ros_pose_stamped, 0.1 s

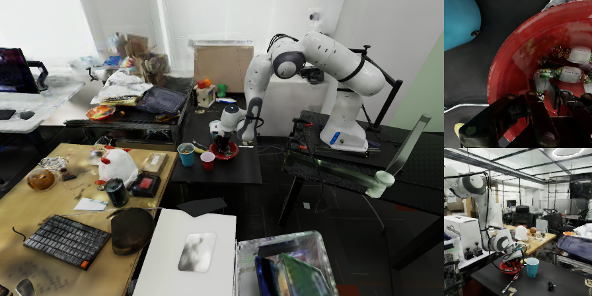R 597 90 18, 24 -10 -97, -88 40 -26, 16. Camera 201 1063 926, 28 -71 -64, -93 -37 0
pose: {position: {x: 0.5973, y: 0.0897, z: 0.0183}, orientation: {x: -0.539, y: 0.832, z: -0.108, w: 0.073}}
gripper: {position: 0.0162}

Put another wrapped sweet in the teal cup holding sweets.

pose: {position: {x: 0.5958, y: 0.0902, z: 0.0532}, orientation: {x: -0.539, y: 0.832, z: -0.107, w: 0.072}}
gripper: {position: 0.0000}
